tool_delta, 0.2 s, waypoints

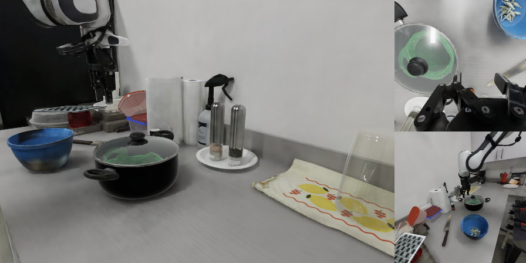R -297 137 782, 1 100 1, -69 0 72, 66. Camera 368, 1 29 96, 100 -2 0

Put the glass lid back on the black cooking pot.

R503500498501502500499
